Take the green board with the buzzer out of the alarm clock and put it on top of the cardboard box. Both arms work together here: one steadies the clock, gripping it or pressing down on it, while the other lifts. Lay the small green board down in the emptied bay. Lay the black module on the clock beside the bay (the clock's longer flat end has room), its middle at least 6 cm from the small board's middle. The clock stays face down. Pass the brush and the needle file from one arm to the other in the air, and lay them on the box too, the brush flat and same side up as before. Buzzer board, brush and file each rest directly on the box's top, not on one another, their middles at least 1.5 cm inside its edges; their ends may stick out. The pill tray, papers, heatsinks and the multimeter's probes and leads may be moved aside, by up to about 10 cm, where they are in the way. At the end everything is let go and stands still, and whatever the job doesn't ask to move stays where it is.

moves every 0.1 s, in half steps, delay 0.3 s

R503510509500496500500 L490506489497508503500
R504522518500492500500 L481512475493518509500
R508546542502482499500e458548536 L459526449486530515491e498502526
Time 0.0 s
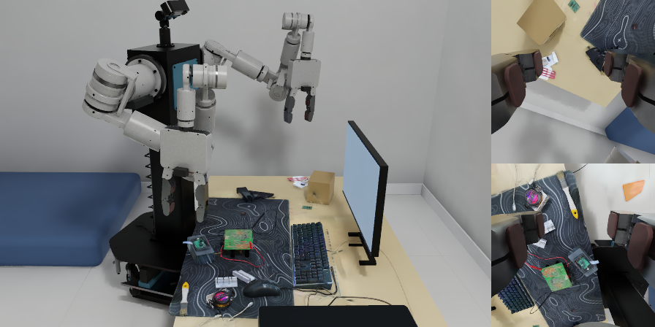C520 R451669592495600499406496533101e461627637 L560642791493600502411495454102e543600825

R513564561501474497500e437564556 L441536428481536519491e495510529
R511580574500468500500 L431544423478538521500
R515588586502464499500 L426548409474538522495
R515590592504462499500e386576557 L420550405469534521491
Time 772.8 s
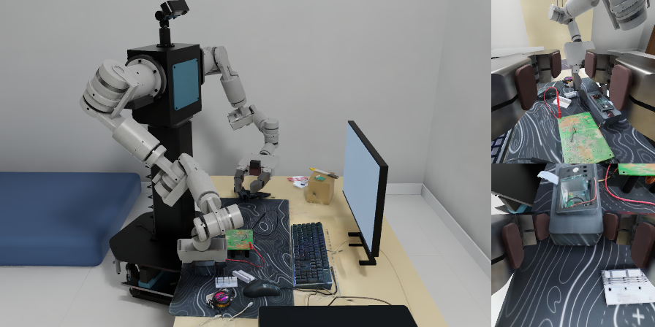C520 R463733619495570571600503504071e451638617 L499676663475508404403504526046e505649846

hold
hold
hold
hold
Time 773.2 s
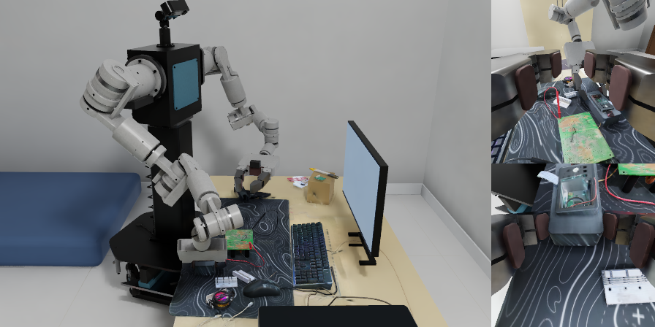C520 R463733619495570571600503504071e451638617 L499676663475508404403504526045e505649846

hold
hold
hold
hold
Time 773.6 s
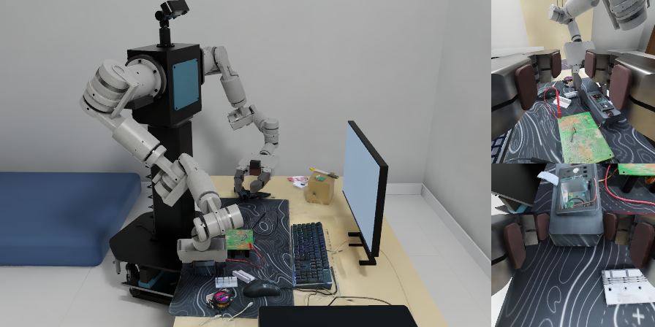C520 R463733619495570571600503504072e451638617 L499676663475508404403504526046e505649846

hold
hold
hold
hold
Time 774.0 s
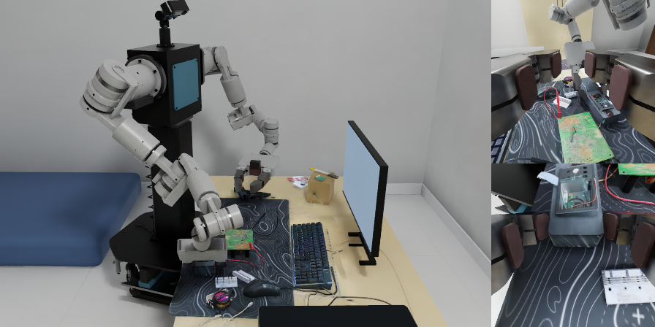C520 R463733619495570571600503504071e451638617 L499676663475508404403504526045e505649846

hold
hold
hold
hold
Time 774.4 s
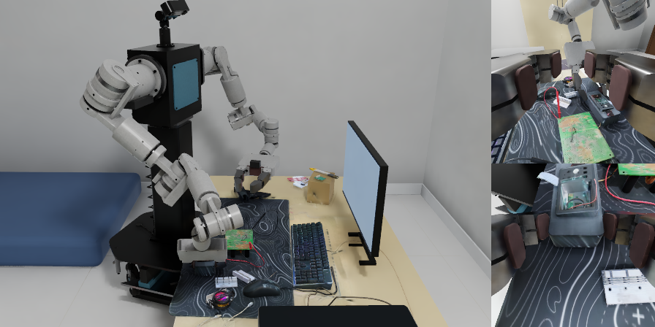C520 R463733619495570571600503504071e451638617 L499676663475508404403504526046e505649846

hold
hold
hold
hold
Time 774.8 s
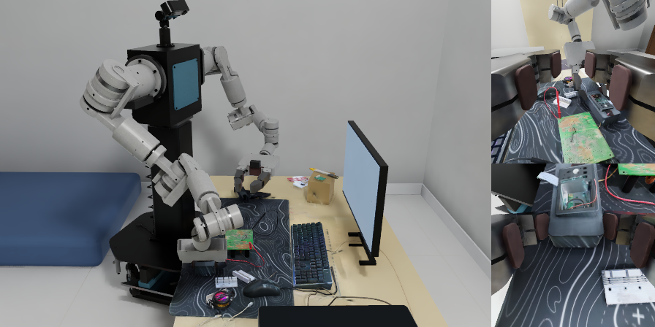C520 R463733619495570571600503504071e451638617 L499676663475508404403504526045e505649846

hold
hold
hold
hold
